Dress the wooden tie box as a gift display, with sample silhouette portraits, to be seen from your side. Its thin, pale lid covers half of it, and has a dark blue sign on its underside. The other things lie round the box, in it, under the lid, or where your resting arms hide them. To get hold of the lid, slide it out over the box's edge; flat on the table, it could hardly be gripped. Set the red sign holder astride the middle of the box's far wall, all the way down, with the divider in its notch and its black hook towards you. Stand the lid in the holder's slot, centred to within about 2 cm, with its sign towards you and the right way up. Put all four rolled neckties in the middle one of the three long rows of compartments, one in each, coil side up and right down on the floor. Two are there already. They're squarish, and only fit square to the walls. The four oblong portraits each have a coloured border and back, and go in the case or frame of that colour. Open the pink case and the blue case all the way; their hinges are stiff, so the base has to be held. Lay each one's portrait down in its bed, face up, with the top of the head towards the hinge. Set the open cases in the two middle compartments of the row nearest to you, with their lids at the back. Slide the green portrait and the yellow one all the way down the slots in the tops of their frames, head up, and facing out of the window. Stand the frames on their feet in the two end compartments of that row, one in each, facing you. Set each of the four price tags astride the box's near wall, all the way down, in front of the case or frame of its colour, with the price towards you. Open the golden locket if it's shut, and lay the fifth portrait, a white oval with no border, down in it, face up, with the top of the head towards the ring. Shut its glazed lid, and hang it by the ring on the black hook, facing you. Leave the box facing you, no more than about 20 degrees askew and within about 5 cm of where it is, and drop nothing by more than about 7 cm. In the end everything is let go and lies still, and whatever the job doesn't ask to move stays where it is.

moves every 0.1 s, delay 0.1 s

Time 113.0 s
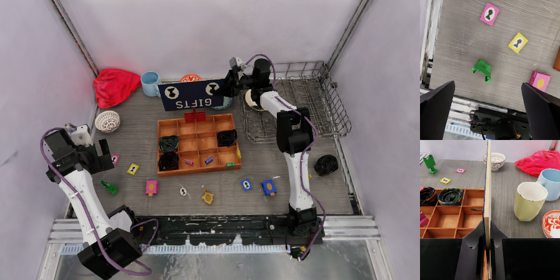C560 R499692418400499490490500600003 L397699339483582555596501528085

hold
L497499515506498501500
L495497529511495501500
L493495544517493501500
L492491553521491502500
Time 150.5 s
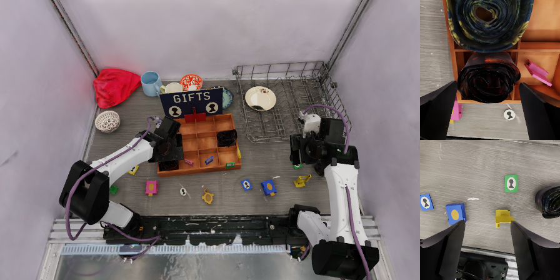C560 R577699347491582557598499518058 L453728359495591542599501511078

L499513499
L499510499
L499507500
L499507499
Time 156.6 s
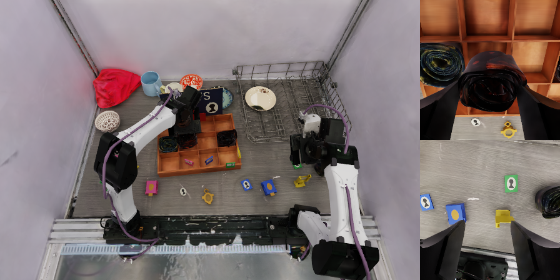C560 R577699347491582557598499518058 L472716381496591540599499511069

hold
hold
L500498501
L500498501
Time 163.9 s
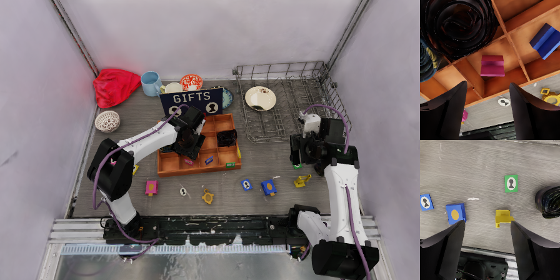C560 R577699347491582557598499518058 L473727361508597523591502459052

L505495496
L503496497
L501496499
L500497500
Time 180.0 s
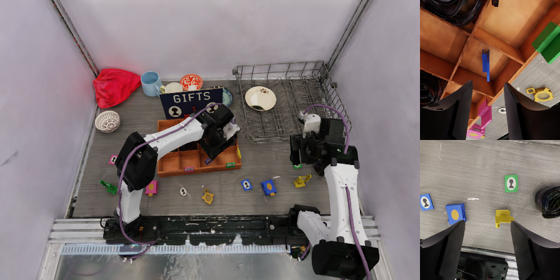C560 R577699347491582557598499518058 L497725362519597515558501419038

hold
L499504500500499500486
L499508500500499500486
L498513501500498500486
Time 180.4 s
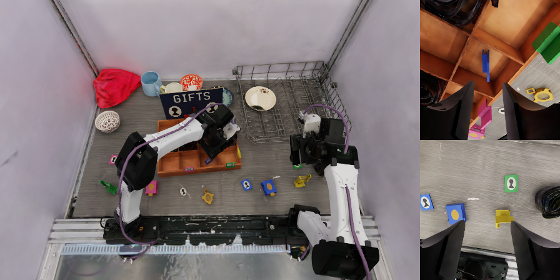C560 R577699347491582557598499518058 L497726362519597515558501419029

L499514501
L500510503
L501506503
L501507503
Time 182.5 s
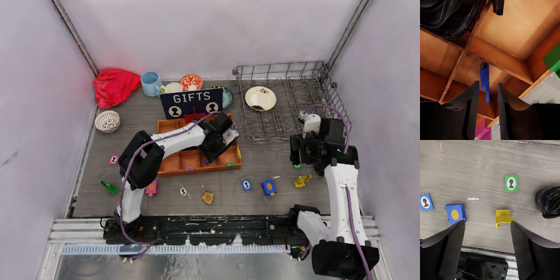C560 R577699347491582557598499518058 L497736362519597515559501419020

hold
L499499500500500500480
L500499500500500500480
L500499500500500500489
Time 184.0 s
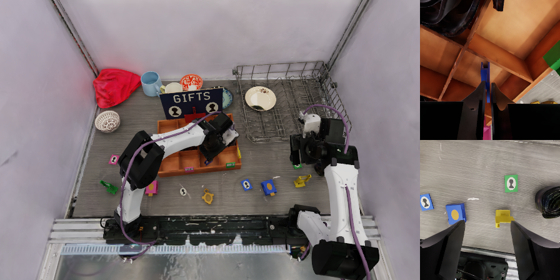C560 R577699347491582557598499518058 L496736361519597514559500419003

L502454501
L501451500501501499498
L500455492501508499498
L501459485501515499498
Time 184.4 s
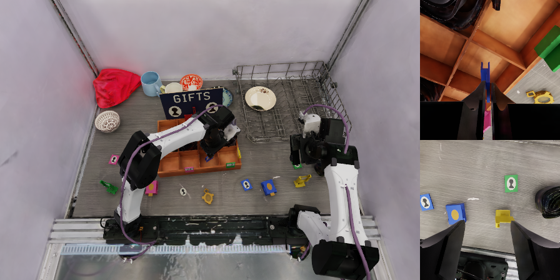C560 R577699347491582557598499518058 L497727362518598513559500419003

L499468479501522499498
L501471476501527499498
L503473476502529497498
L503476476502530497498
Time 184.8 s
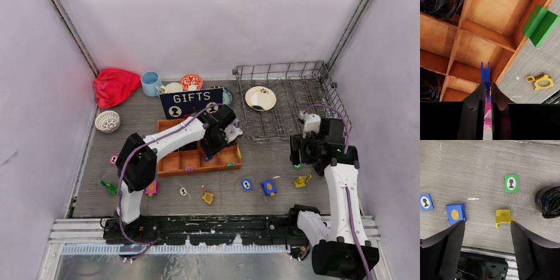C560 R577699347491582557598499518058 L497722358518598510549500413003

L501481477501530497498
L499486476501529497498
L498490481500523498498
L498495486500516498498
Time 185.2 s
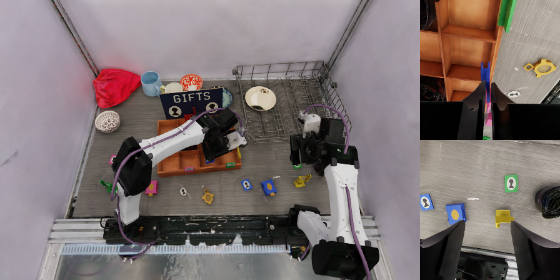C560 R577699347491582557598499518058 L498719353521598506522501403003

L500496492500510497498
L500499493500507497498
L501499495501505496498
L503498497502504496498
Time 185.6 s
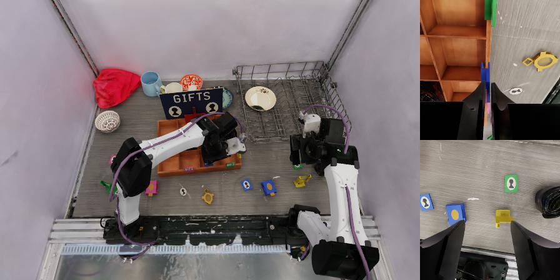C560 R577699347491582557598499518058 L497721350520598502514499401003

L504498497502504495498
L505495498502504495498
L505493498502504495498
L505490498502504495498
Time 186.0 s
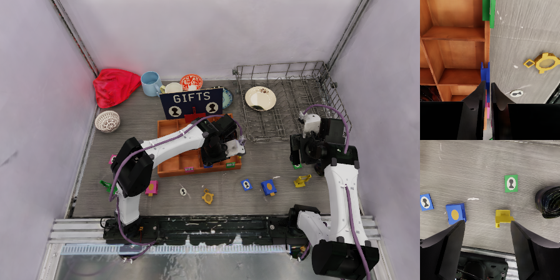C560 R577699347491582557598499518058 L496724350520598502514499401003

L505490498502503496498
L504490497502503496498
L504490497501503496498
L503490497501503496498
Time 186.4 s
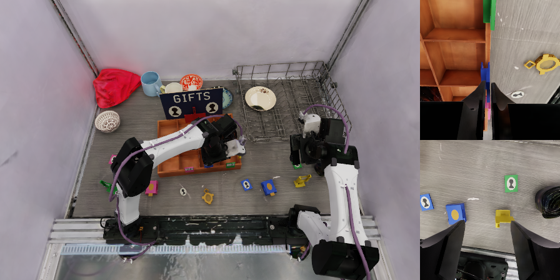C560 R577699347491582557598499518058 L497723350521598502513500401003

L503492498501502497498
L501496499
hold
L499503499
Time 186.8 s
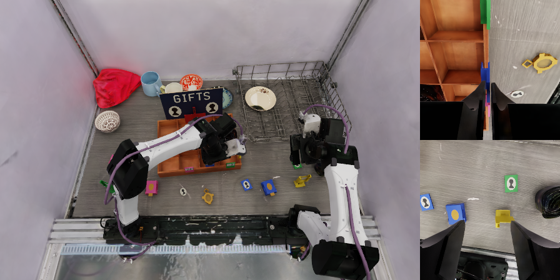C560 R577699347491582557598499518058 L498720350525597503511501401003

L499503500
L500502500
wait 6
L499504502
L498506503
L498508503
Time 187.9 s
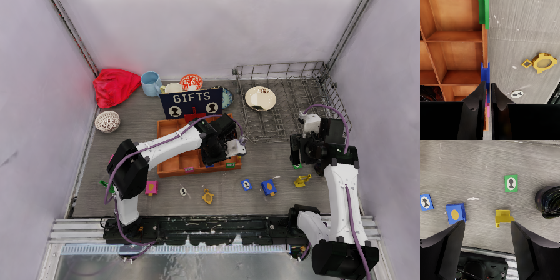C560 R577699347491582557598499518058 L498721350524597503510501401003

L497509502
L497509502
L498507502
L498505503
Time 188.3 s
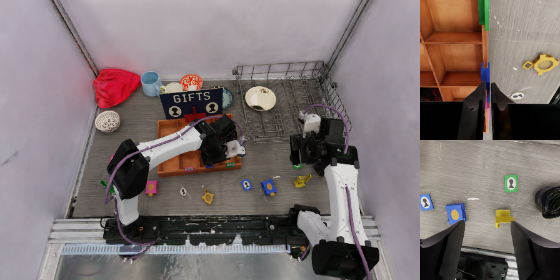C560 R577699347491582557598499518058 L498722349525597503510501401003

L498504503
L498504503
L498504502
L498504501
L498504500
L498504500
L499503501
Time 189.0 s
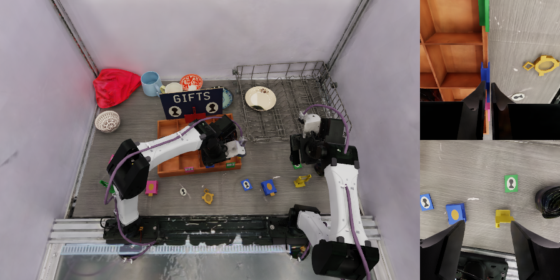C560 R577699347491582557598499518058 L498723350525597503510501401003

L499502501
hold
hold
hold
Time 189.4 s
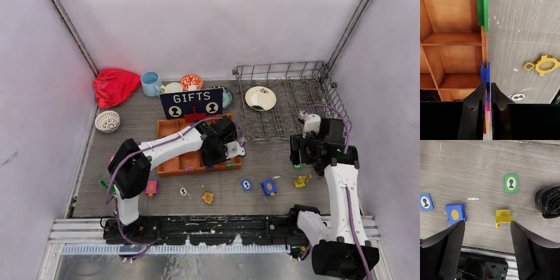C560 R577699347491582557598499518058 L497724350524597503510500400003

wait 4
L501501500
L501502500
L501503500
L501504500
L501506499
L500507499
L500509499
L500509499
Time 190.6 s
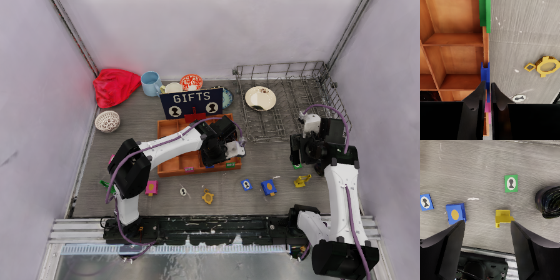C560 R577699347491582557598499518058 L497724350524597503510501401003

L501510499
L500510499
L500511499
L500512500
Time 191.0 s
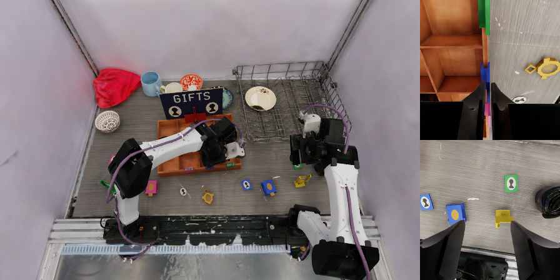C560 R577699347491582557598499518058 L497726350524597503510501401003

L500510500
L501508500
L501505500
L500504500
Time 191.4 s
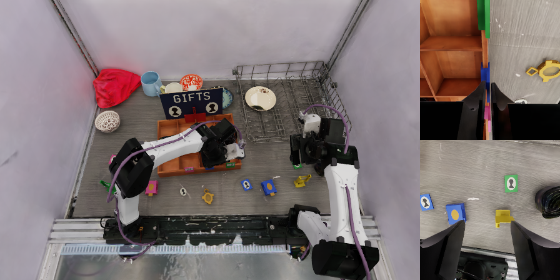C560 R577699347491582557598499518058 L497728350524597503510500401003

L500504500
L500504500
L500503500
L500502500
hold
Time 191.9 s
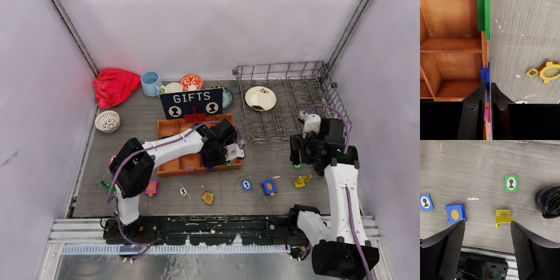C560 R577699347491582557598499518058 L497729350524597503510500401003

hold
L500501500499500500514
L500501500499500500514
L500501500499500500512
hold
L500498499
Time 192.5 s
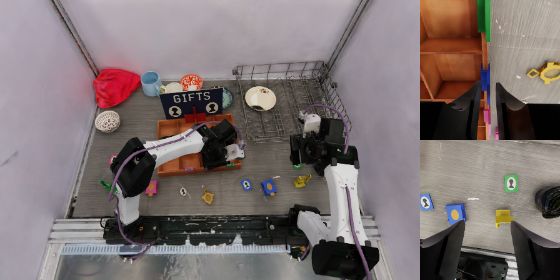C560 R577699347491582557598499518058 L497730350524597502510500401016

L500497499
L500498499
L500498500
L500498500
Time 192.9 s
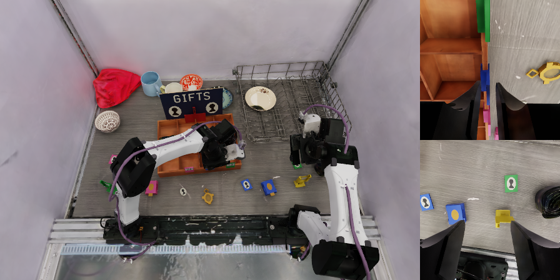C560 R577699347491582557598499518058 L498730350524597502510500401016

L500498500
L500498500
L500498500
L500498500
L500498500
L500498500
L500498500
L500498500
L500498500
L500498500
L500498500
R512506503500507500500 L501493501
R524512507500515501500 L502488501
R535519508500522501500 L499476502501499500500
R541525509500527501500 L498465504
R538524508501525500522 L485463509502494498500
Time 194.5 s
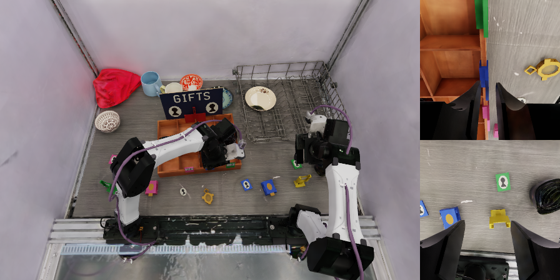C560 R583702348498582557600499505058 L497727350523597501510499401016

R535521507501524500522 L472464514503489497500
R532516506502521499516 L464468517503485496500
R532515504503521499506 L460473516503483496500
R532517502502521499505 L458482511501482497500
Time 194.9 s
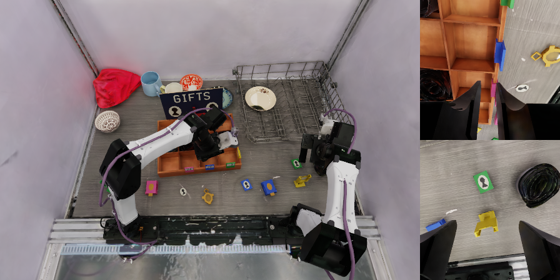C560 R593709349510583555598500482080 L490716355527596507520502402016

R531517500502521499500 L459488507500483498500
R532517498502521499500 L459489506500482497500
R533517496502521499500 L459487505501482497500
R531517495502520499500 L462488504501483496500
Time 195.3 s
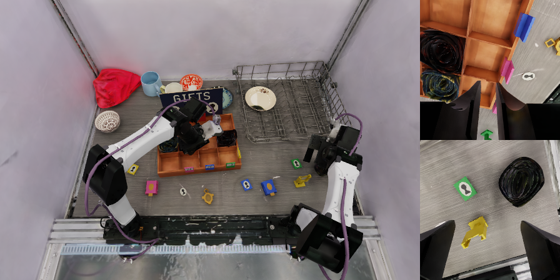C560 R601713348521582553593499464084 L477711359528595514536503407016

R530517494502520499500 L461487502501482496500
R529517493502520499500 L461489501501481496500
R526514493502518499500 L464492498500483496500
R519510496502513499500 L463493496501482496500
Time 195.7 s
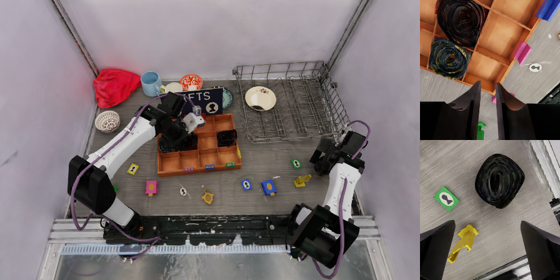C560 R609718345530582548585500447084 L464706361529593522552504415016

R511505499502508499500 L462493495501481496500
R506503500502504499500 L467495494501483496500
R505504500501503499500 L466494493502482496500
R504504499500503499500 L465495491502481495500
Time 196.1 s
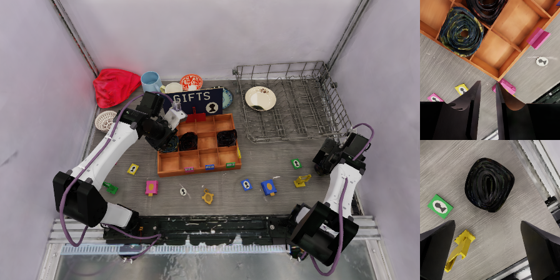C560 R612719345534581548581500442084 L452702360528591530567504426016

R504504498500503499500 L471498492501483496500
R503503498 L468498490502481496500
R502503499 L468499488502481496500
L473502489501484496500
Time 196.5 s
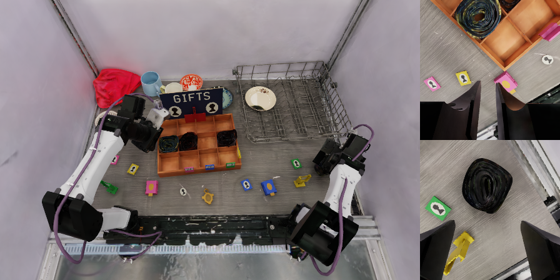C560 R613720345535581547580500440084 L442700358525589538579504438016

L471500488503481496500
L472501487503481496500
L478504489502484496500
L478503490503484496500
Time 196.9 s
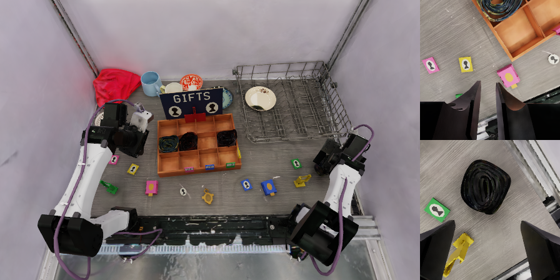C560 R613720345536581547580499440084 L433699354521587544588504452016

L482504490502486496500
L482506490502485496500
L486504493502488497500
L490505494501490497500
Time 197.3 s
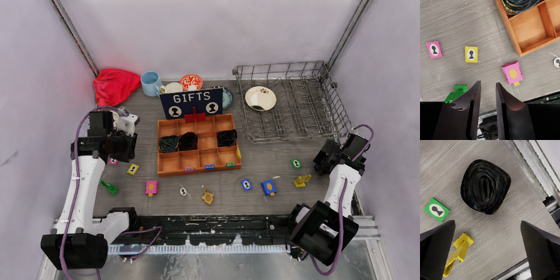C560 R613720345536581547580499440084 L425698349515584551595503468016

L492506495501491497500
L492507495500491497500
L493507495500492498500
L494505497501493498500
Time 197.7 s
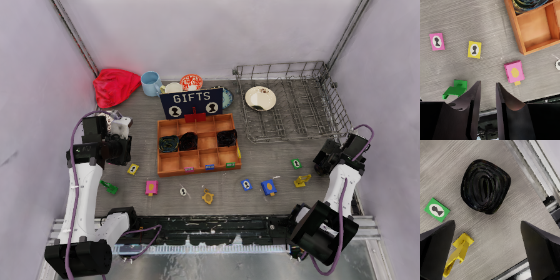C560 R613720345536581547580499440084 L422698347512583554597502475016

L493507496500493498500
L493507496500492498500
L495506498500494498500
L498506500499496498500
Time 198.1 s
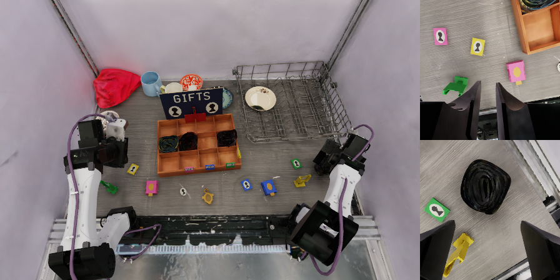C560 R613720345536581547580499440084 L419698345509582556598502481016

L499506502499497498500
L500506502499498498500
L500506502499498498500
L501507502
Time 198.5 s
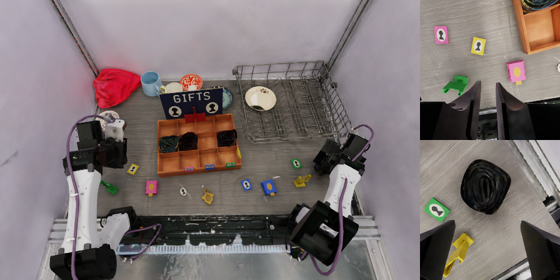C560 R613720345536581547580499440084 L419698345509582557598502482016

L500505503
L500503504
L500500505
L499499505
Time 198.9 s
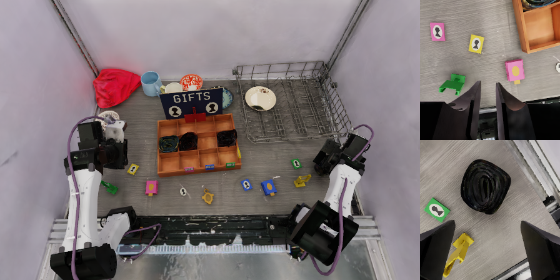C560 R613720345536581547580499440084 L419700344509583555599500484016

L500499504
L500500502
hold
hold
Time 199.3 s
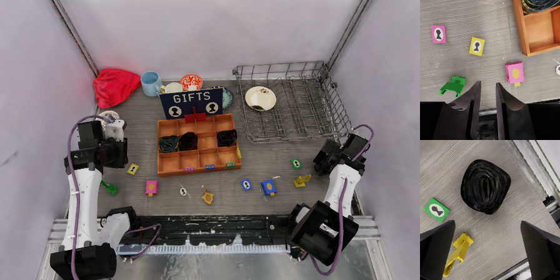C560 R613720345536581547580499440084 L419700345509582556599500484016

hold
hold
R502501503498506504500
R504503507496512507500
R507503512495519510500
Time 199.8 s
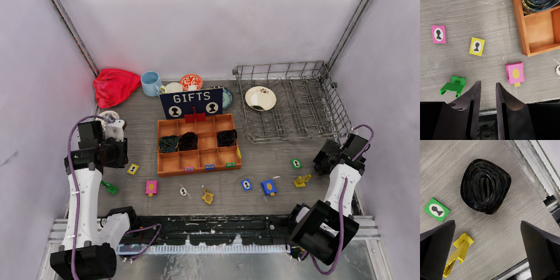C560 R613721344535582545579500438084 L419700345509582556599500484016

R511497517496523508500
R513492521497525506500
R513494521497526505500
R513499519495527504500
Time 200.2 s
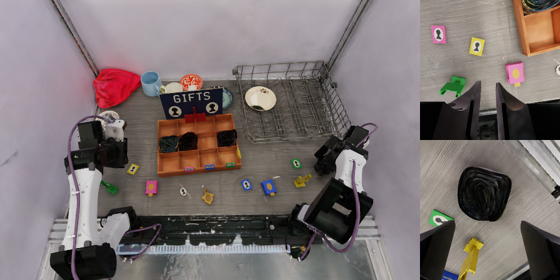C560 R615725348533589531565502424084 L419700345509582556599500484016

R513502519495528503500
R510499513496521501500
R507494508499514499500
R504496503501508498500
